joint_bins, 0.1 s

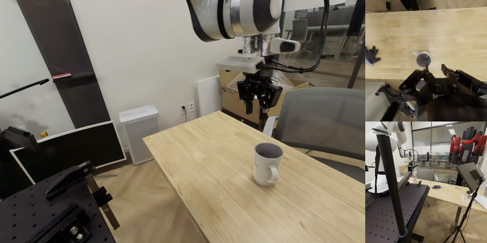R joints 8 40 -2 -104 -4 142 23, 633 70 243, -3 -5 -100, 23 97 -5, 44. Camera 166 -172 502, 54 70 -47, 75 -65 -11

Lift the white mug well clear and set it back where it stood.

128 130 128 129 128 129 128 132
